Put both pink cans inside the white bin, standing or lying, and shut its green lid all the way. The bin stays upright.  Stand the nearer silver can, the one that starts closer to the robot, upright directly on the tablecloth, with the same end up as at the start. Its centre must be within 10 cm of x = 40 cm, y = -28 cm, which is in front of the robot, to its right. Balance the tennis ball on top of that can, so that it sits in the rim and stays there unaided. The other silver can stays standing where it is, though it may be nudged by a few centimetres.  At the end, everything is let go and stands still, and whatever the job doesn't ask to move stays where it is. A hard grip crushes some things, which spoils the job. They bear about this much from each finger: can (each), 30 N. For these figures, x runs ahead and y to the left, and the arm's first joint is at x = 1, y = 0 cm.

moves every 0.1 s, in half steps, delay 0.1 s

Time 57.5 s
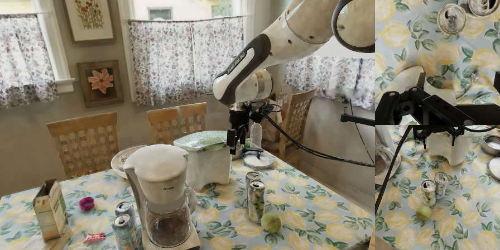C522 R543613454498600502443501418088e583495354

R524520454503556503500
R524516457503556503500
R526512454503554503500
R529510454503554503500
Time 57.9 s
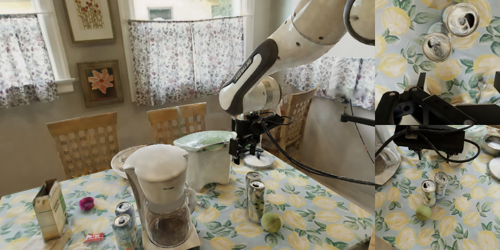C522 R548619445500600500423500437088e585493350

R531510452503554503500
R528510455505552504500
R519504469505540504500
R510508482506530505500
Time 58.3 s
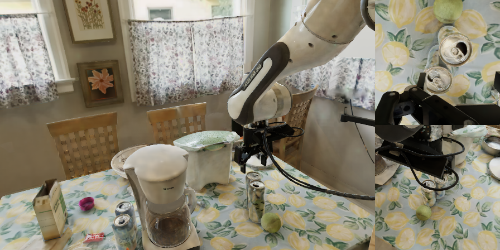C522 R554624436502600498409501458088e588491347

R504508495506524505500
R502510504507520504500
R498508509507518504500
R492506512509516505500
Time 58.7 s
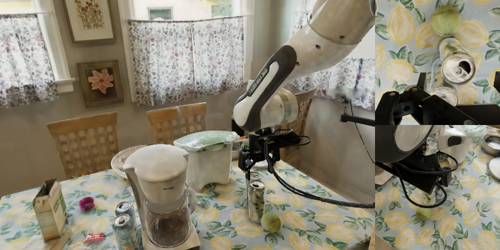C522 R557627431502600497406501467088e590490346

R487506515509514505500
R486506517509512505500
R487506518507512504500
R489506519507512504500
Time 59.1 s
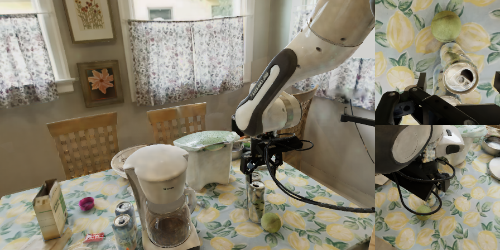C522 R558630428502600496404501471088e590490346

R489504525507512504500
R489500531510510504500
R490498533510508504500
R488496535509508502500
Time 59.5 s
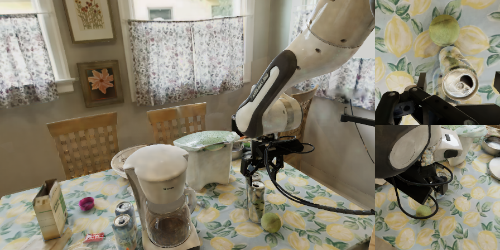C522 R558631427501600496404500473088e590490346

R487494534509508502500
R487494534509506502500
R489494531507506501500
R492496525506504500500
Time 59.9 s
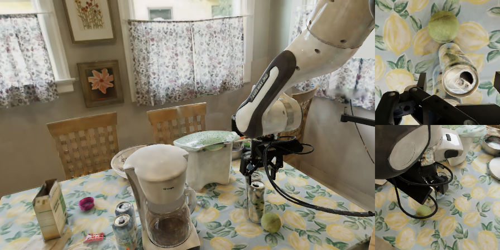C522 R557631429500600498403499475088e589490346

R496498517
R498500509
hold
hold
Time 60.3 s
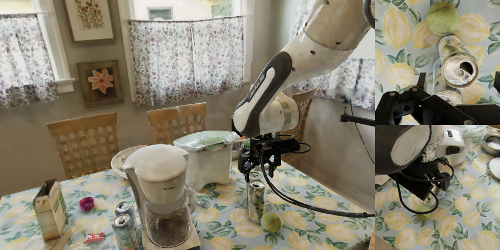C522 R556630432500600500403500477088e588491347

hold
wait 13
R498528496
R497554495
R498566496
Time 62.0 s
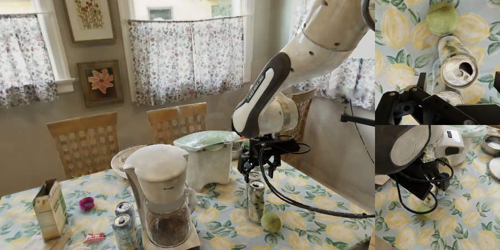C522 R556631431499600499403499478088e587491347

R506556502501496496483
R509540508502494494483
R506524511504494495487
R504514511503494497500
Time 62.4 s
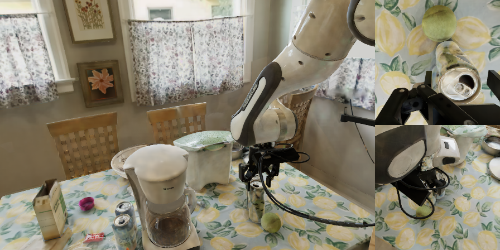C522 R555638429499600499402499478073e583494348

R504510511
R504510511
R504508511
R501508508
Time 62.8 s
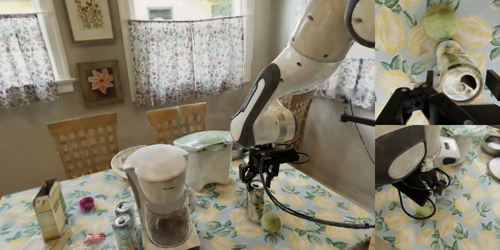C522 R556638430499600499403499477071e582494349

R500506506
R499504502
hold
R500498500500502500484
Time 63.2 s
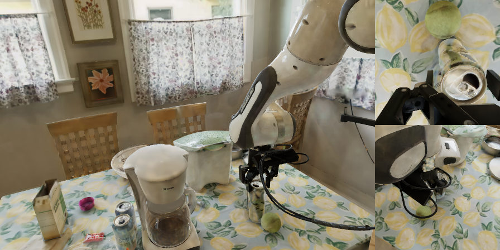C522 R556639431501600500403501476071e581495349

R500496500499502502484
R500496500499502502487
hold
R501498496
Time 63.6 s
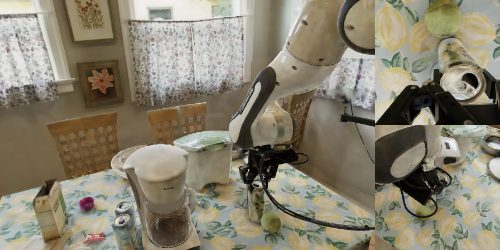C522 R556639431501600500403501476056e580495349

R500498494
R500498494
R500498494
R500498494
R500498494
R500498494
R501452493
R501404490
R501408490
R493432483
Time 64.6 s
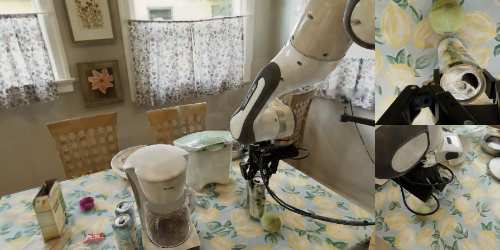C522 R557634433502600501403502476056e583493347

R497468479
R504492483
R508500488
R505500491
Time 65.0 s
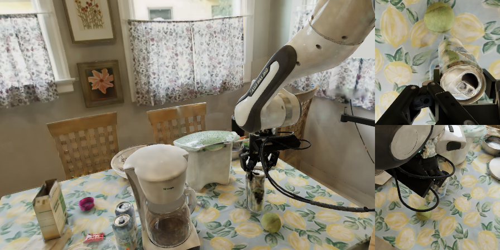C522 R556627431498600499403498476056e590489346

R502498494
hold
hold
hold
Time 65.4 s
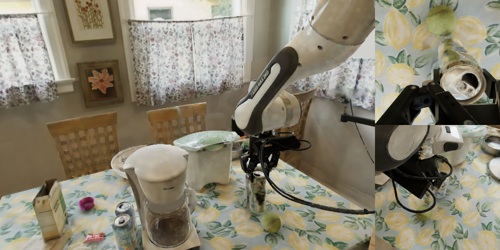C522 R556628430501600499403500476056e590489345

hold
hold
hold
hold
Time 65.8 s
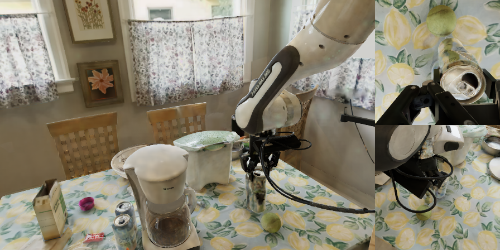C522 R556627430500600499403500477056e591489345

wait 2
R530468496
R549440495
R550440488
R551460486495502512500
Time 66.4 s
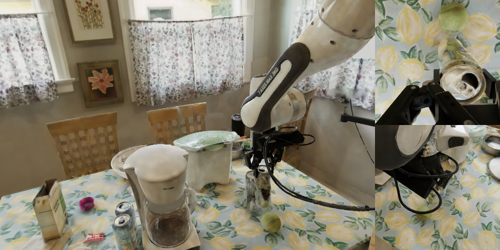C522 R562623432506600503403506476056e597487345

R556484490493502515500
R570496502494502513500
R552496508496500510500
R551504523499500507500
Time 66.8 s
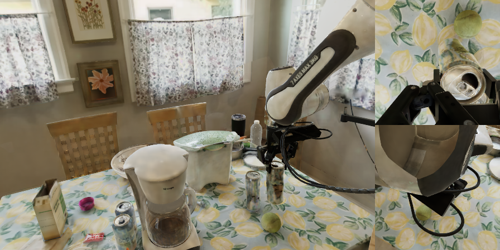C522 R573620432502600500403502476056e615484349

R552512537e433504489
R563520552e377510486
R555518553505498497500
R561532564509496489500
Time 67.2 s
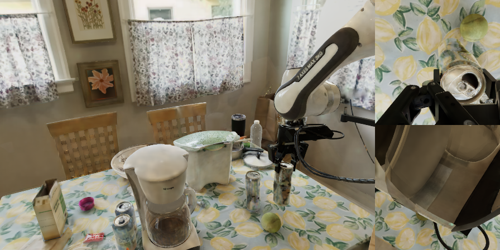C522 R580622433495600495403494478056e616484350

R559546569510496488500
R562560575509496489500
R554554566508496488500
R544566554506496490500
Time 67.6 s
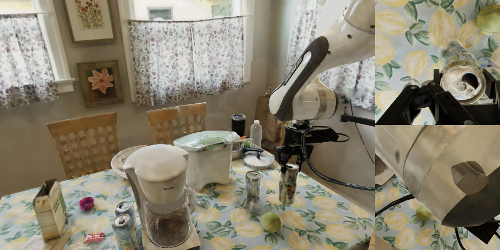C522 R587627439496600497402495478056e602487351

R529576546507496492500
R515562537505496494500
R515546532505496494500
R509526529505496494500
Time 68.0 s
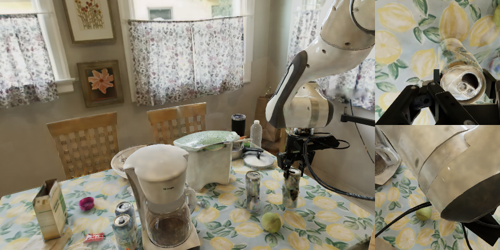C522 R591635442498600498402497478056e593491356

R505516528505496497500
R505512525504496498500
R504510522
R507512519
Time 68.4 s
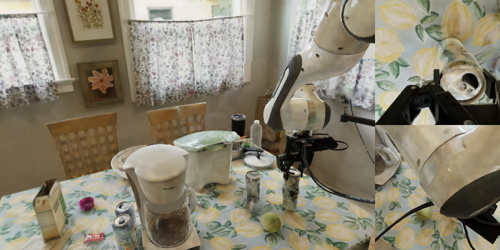C522 R591637443499600498403498477056e590493358

R505514512
R503514505
R502514501
R500512500
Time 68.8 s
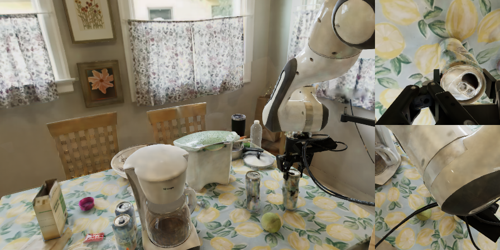C522 R592639445500600499403500476056e588495359

R500506500
hold
R500500497500500500533
R500500497500500500533
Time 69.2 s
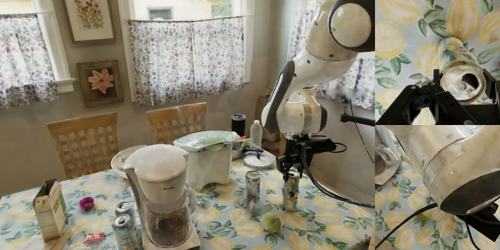C522 R592640445500600500403500476057e587496360

R500500497500500500530
R500500497500500500520
R498500499502500501510
hold
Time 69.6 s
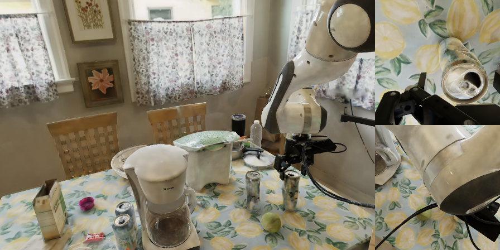C522 R592640445500600500403500476088e587496360

hold
R501500496
R501500496
R501498496
R498498496
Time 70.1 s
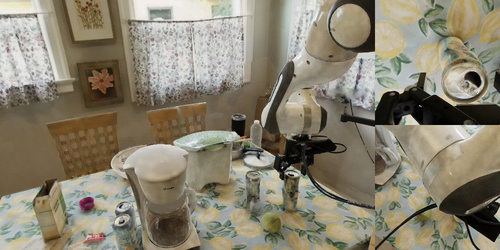C522 R592640446500600500403500476088e587496360

R498498496
R497498497
R497450497
R497404497
R495408496
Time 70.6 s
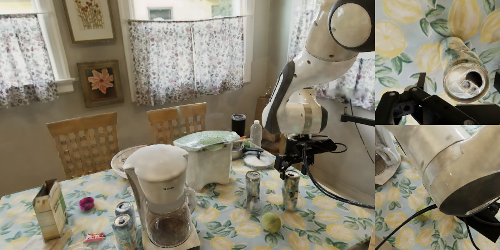C522 R593638446501600501403502475088e588495359

R487434484495504506500
R490470475493506505500
R498488477492504501500
R502494483493504496500
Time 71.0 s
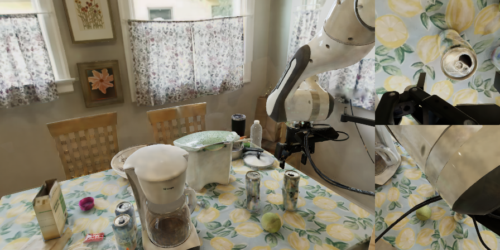C522 R592629447498600503403499474088e594490354

R500494487495504496500
R498494493
R498494496
R500496497
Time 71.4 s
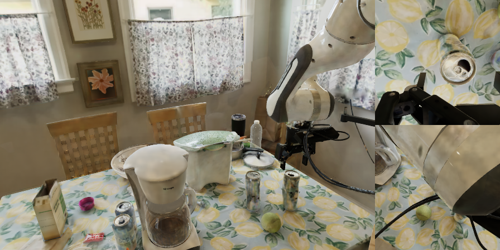C522 R592628445500600501403500476088e595490354

hold
hold
hold
hold
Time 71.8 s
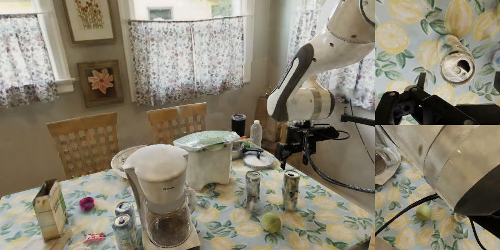C522 R592628445500600500403500476088e595489353

hold
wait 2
R480498480
R460492458498500499500
R443490440
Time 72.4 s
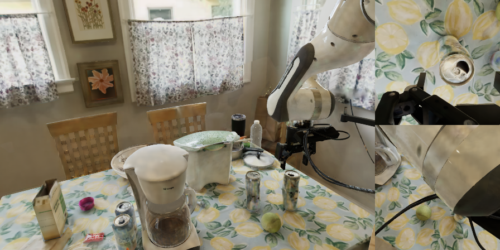C522 R591628444501600500403501476088e596489353

R431496430497500500500
R428504427
R433510431
R438524441500502503500
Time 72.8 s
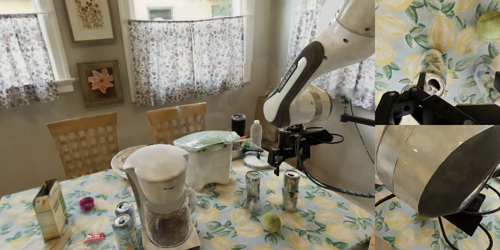C522 R582628433502600497403502475088e600486348

R439536445
R444542454500502503500
R447556460
R457566471
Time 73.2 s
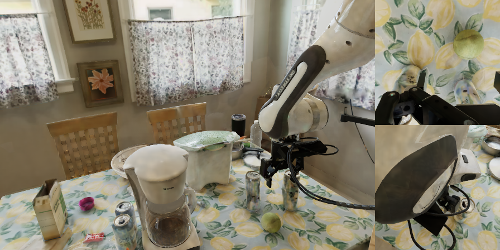C522 R572632422500600494403499475088e600486346

R470574479
R490564494505500494500
R502562504504498493500
R505558512504498495500
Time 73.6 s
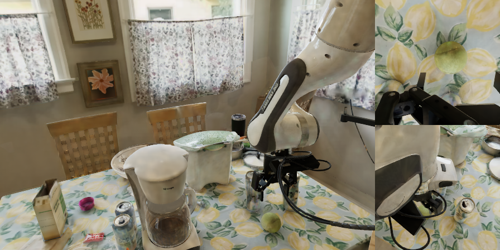C522 R565640415499600493403498477088e591489346

R504554517505498497500
R504550520505498497500
R504546520505498497500
R504542520505498497500
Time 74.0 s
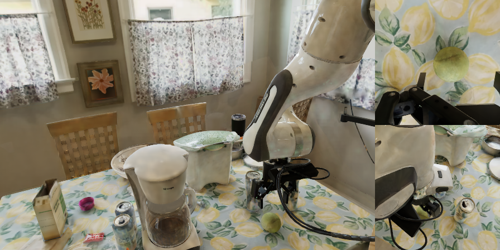C522 R564645414500600493403498477088e585492347

R504538520
R506538518
R504538517
R507536517
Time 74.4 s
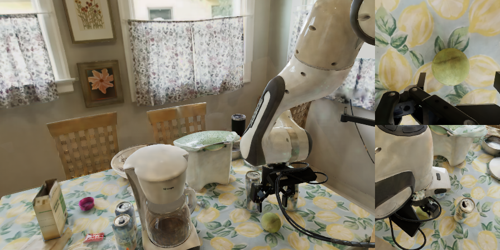C522 R563649414500600493403498477088e582494348

R508530518
R510526519
R510522519
R508520518
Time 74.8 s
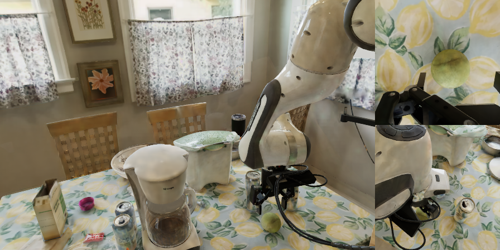C522 R563650413500600493403499477088e580495348

R508518518
R508518518
R508518515
R506514511
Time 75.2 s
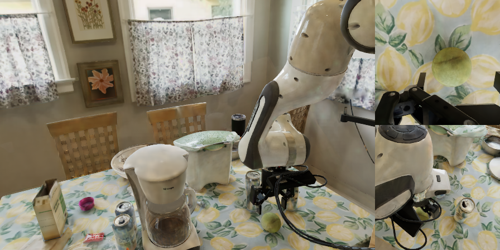C522 R564651415500600494403499476088e579496349

R503508505
hold
hold
R497496500
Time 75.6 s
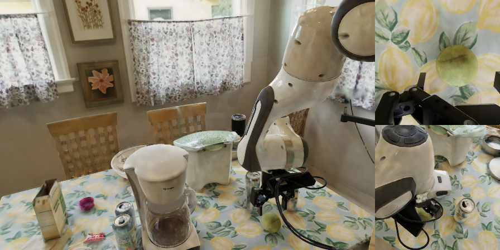C522 R565653416502600495403501476088e577498350

R498496499
R500496497
R500496497
R500496497
R500496497
R500496497
R500496497
R500496497
R500496497
R500496497
R501498496
R503498497
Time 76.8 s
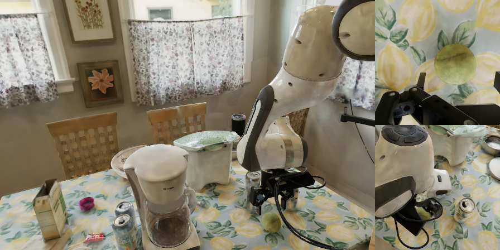C522 R564653416501600496403500476088e577498350

R503500497
hold
hold
hold
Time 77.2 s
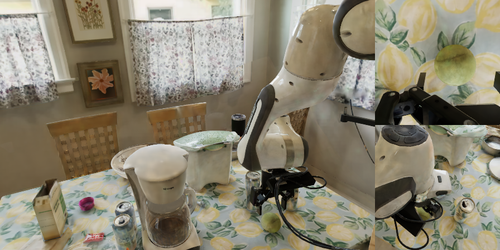C522 R564653416501600495403500476088e577497350

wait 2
R501522498
R503546497
R503568497
R507586501
R506572508501500493489
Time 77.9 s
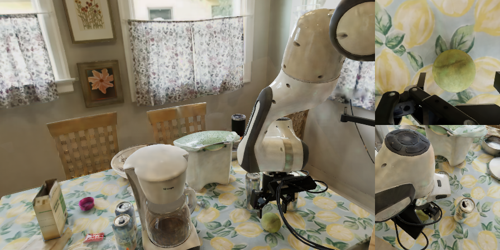C522 R564656414498600494403497476088e577499352

R502554513501500493489
R498536514502500494493
R494524513
R494520510
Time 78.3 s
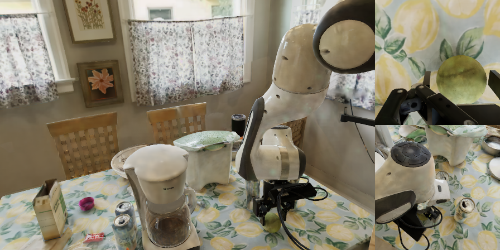C522 R565662414500600494403499477077e573503354

R495518509
R498518509
R500514506
R502510504
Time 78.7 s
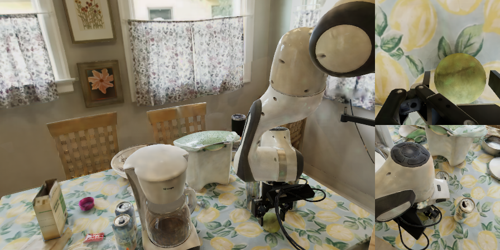C522 R564664415501600495403499477078e571504355

R502504501
R500500500500500500471
R498496499499500502471
R498494499499500502474
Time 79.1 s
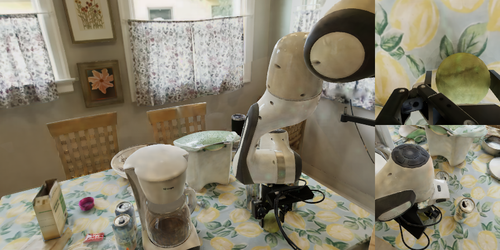C522 R565665415502600495403501476070e570506355

R500496497499500502482
R500496497499500502483
R498496496499500502483
R498496496
R498496496
R498496496
R498496496
R499450502
R500404506
R514366517
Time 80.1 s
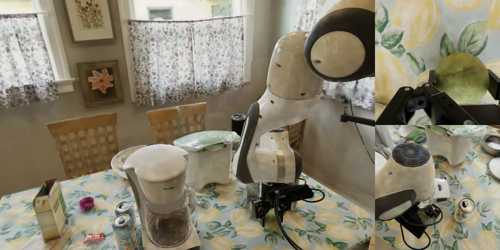C522 R565663417502600496403501476066e571504354

R523348520500502503490
R537350521
R549362526499504504490
R555372534499506504490
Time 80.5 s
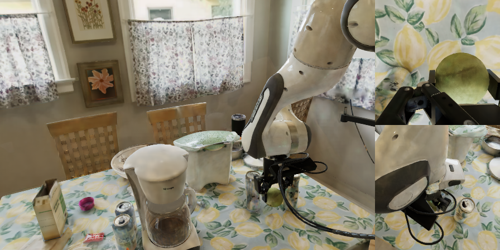C522 R569642425503600498404502474066e584493349

R557380541499506504490e688440506
R553406543499506504490e663458514
R547430541498506506490
R538448541499504507490
